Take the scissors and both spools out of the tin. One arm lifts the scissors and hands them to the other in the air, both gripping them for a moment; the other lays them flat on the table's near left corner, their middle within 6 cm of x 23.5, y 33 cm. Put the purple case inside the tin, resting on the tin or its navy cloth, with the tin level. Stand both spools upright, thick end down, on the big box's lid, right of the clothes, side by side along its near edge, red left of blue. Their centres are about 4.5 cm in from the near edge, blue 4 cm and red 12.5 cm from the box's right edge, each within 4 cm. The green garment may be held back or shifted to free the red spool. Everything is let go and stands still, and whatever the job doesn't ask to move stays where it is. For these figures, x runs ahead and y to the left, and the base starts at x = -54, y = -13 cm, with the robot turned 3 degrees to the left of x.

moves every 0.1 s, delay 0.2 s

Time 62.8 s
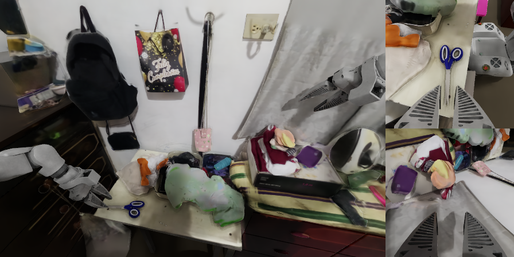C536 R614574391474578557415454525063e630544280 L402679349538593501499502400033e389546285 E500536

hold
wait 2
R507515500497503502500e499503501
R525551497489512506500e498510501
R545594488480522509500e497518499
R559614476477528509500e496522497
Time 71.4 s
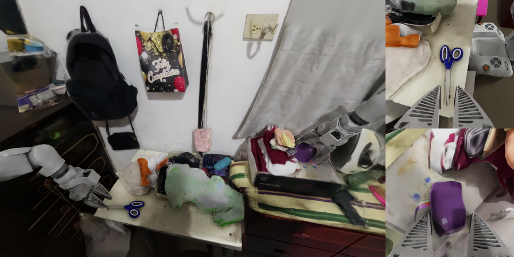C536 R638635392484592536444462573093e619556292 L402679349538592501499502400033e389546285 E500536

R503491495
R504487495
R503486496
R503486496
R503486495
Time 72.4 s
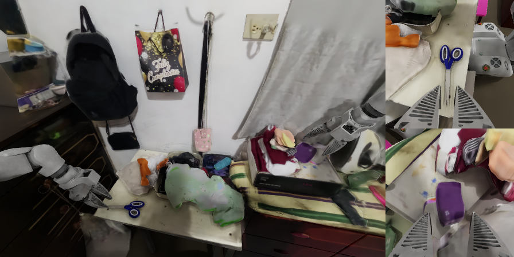C536 R640625387485592535443462573093e623553288 L402679349538592501499502400033e389546285 E500536

R500496501e504494497
R499498501e503495497
R501494503
R499497502
R499498502
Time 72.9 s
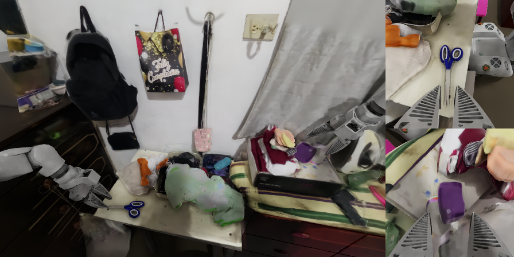C536 R641623386485592535443463573093e625551286 L402679349538592501499502400033e389546285 E500536

hold
hold
hold
hold
hold
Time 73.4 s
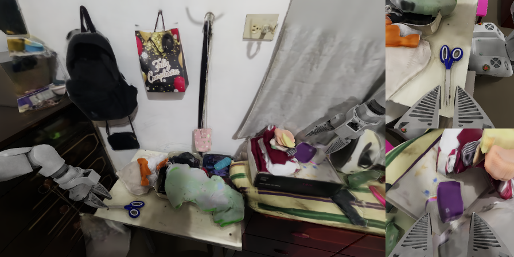C536 R641622386485592536443462573093e625551286 L402679349538592501499502400033e389546285 E500536

hold
R495494504501499500500e501499500
R481477517505498501500e502495499
R463454530509496503500e504490498
R447436535511494505500e506485498
R435425531512493505500e507482496
R427420522512492506500e508482494
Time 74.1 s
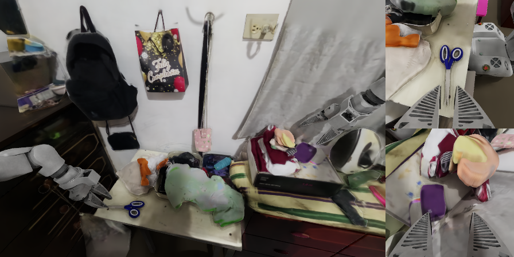C536 R629610395479588542442454567093e626549286 L402679349538592501499502400033e389546285 E500536

R426428508510491506500e507483493
R434441498507492505500e506485494
R448456493505493504500e505488495
R469473494503496502500e503493497
R489489497e501497498
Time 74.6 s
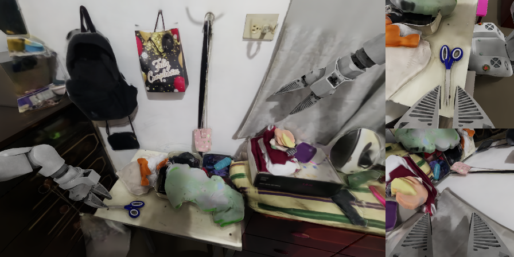C536 R593576401463577552440437549093e629541283 L402679349538592501499502400033e389546285 E500536

R499497499
R502498500
R501498501
R501498500
R501498500
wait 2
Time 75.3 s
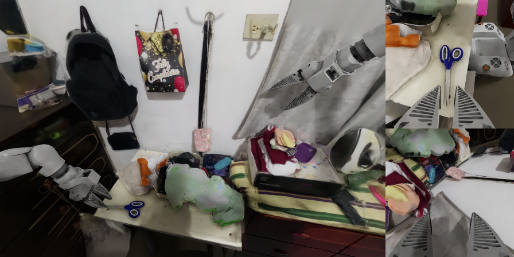C536 R588571400461575552439436547093e629540283 L402679349538592501499502400033e389546285 E500536

hold
R497505503499501500500e498501503
R488520508496502502500e494505510
R476542515492503503500e488511519
R465563520488505503500e481516527
R455577520486507502500e475519532
R448589518485508500500e469521534
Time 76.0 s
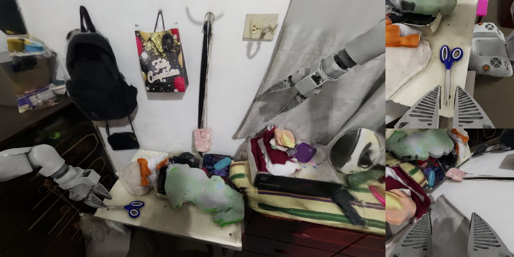C536 R582582404460578548443438554093e626542287 L402679349538592501499502400033e389546285 E500536

R445599511484508497500e463523535
R445600505486508493500e457523534
R448598499488508490500e454523530
R455592492491507487500e453522526
R463580491495505485500e453519521
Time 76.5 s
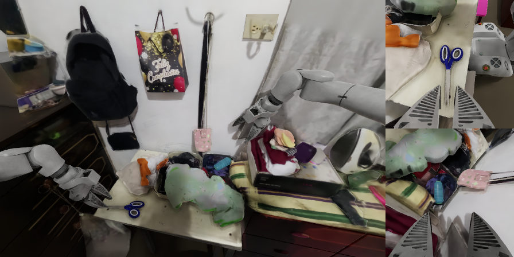C536 R558629409471591531452458577093e610553303 L402679349538592501499502400033e389546285 E500536

R471566491498503485500e455516517
R478550494501502485500e459514512
R484535497503501487500e465511508
R488523499503500490500e474508505
R493513500502500494500e483505503
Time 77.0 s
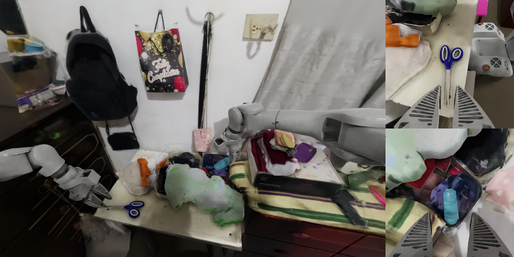C536 R545664405498596527451476583093e589561312 L402679349538592501499502400033e389546285 E500536

R496506501e493502501
R500503501
R502502501
R501502500
hold
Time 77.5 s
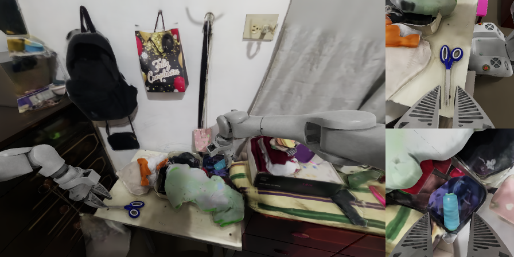C536 R542669405505596529449478583093e583563313 L402679349538592501499502400033e389546285 E500536

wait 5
R501506502500499500493
R502511504500499500493
R502515504500499500486
R500515503500499500486
R500516502500499500486
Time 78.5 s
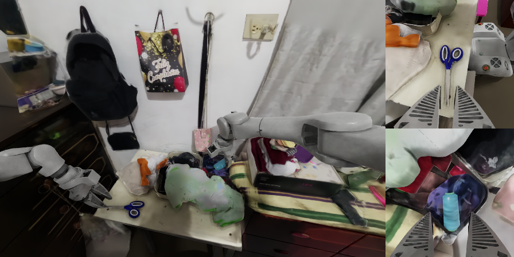C536 R543672407505595529449477583083e581564313 L402679349538592501499502400033e389546285 E500536

R500513502500499500492
R501513502499498499500
R501513503
R500515503
R500515503500499500500
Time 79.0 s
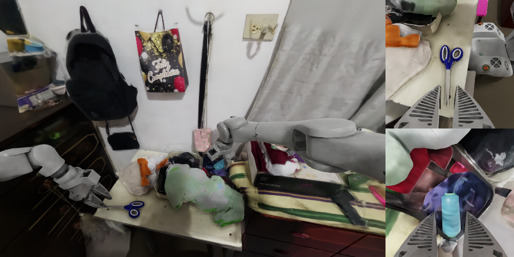C536 R543678408505595530447477582065e577567312 L402679349538592501499502400033e389546285 E500536

R499515503
R499513501500498500500
R498507499
R500503499
R500501500499500500493
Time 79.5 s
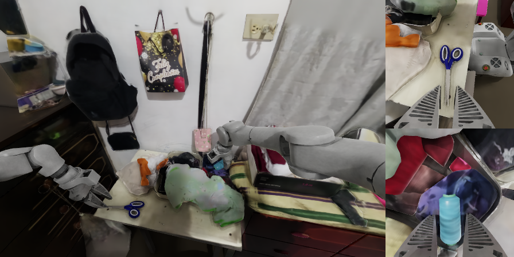C536 R544684410505595530446477581065e568571311 L402679349538592501499502400033e389546285 E500536

R500501499499500500493
R498501498500500501486e503500500
R499501498500500501486
R503500500500501500486
R501499501500500500486
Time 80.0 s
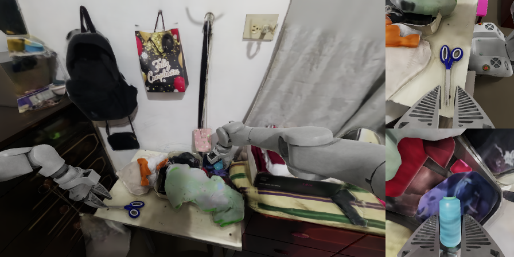C536 R543685410504595530445477580049e567572311 L402679349538592501499502400033e389546285 E500536

R499500500500500500493
R498500500500500500493
R494496499500500500493
R490493498
R488491499
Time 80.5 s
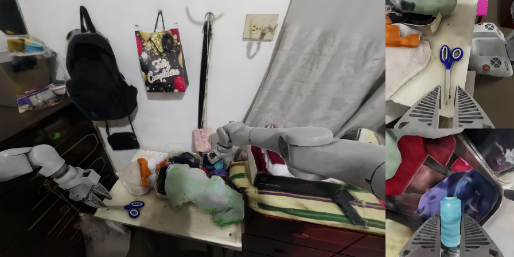C536 R543685410505595530446477581046e568572311 L402679349538592501499502400033e389546285 E500536

R490490500
R494487500
R499484500
R501483500
R502483500
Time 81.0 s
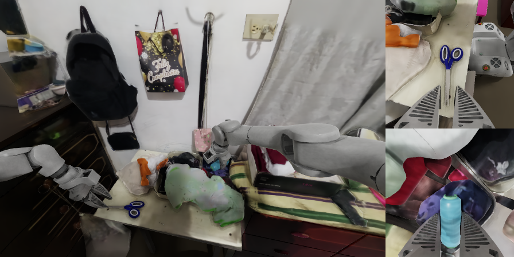C536 R538681408504595529445478581046e571570312 L402679349538592501499502400033e389546285 E500536

R501483500
R501483500
R501483500
R501483500
R501483499
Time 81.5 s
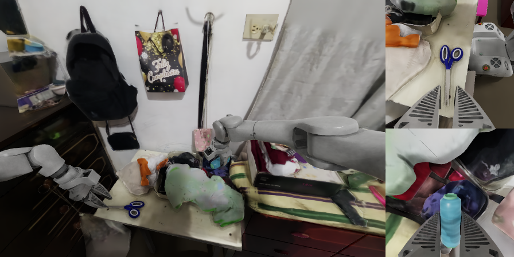C536 R538674406505595529445478581046e577566313 L402679349538592501499502400033e389546285 E500536

R501483499
R501483500
R501484500
R501490501e506489503
R501495502e502492503
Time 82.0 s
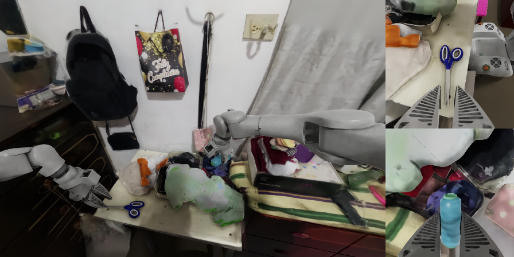C536 R538667404505595530445478581046e582562314 L402679349538592501499502400033e389546285 E500536

R501496503
R499498501
hold
hold
hold
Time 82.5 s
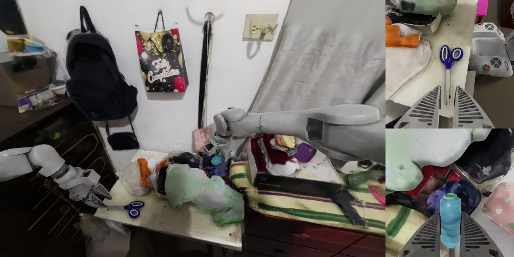C536 R538665405505595530445477581046e584560314 L402679349538592501499502400033e389546285 E500536

hold
R500499498499501502490e503500499
R499495494497504507490e510501497
R497487490494508514490e520501493
R500478485493511519490e531501488
R505463489494513523490e539500483
R513448494495514524490e544498478
R523434498498513524490e546494474
